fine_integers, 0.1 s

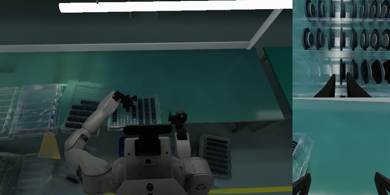R 455 -247 129, 93 1 -37, 2 -100 3, 89. L 556 100 55, 2 -54 -84, -100 -4 1, 16. Camera -17 19 1361, 44 -2 -90, -2 -100 2
45496,-24680,12890,25869,464,17605,8925,55561,10024,5472,19427,-18607,5589,1602

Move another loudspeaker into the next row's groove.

45396,-24681,12670,25878,464,17592,8925,55677,10034,4947,19413,-18649,5637,1770
